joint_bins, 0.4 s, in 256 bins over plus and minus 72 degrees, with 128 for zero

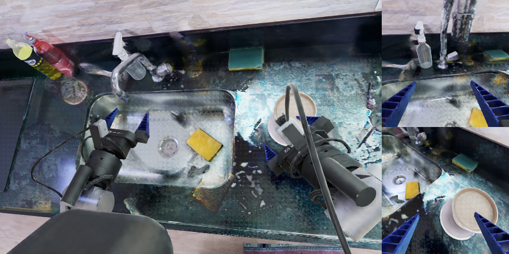R joints 2 -82 10 -135 -56 30 -82, 380 -205 262, 63 50 -59, 67 -73 9, 103. L joints 12 10 1 -133 17 39 94, 439 223 263, 96 -14 -26, -13 -99 3, 103. Camera 150 -200 1005, 30 29 -91, 9 -96 -27

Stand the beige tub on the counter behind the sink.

153 130 105 131 128 124 141 254 128 128 128 128 128 128 128 255
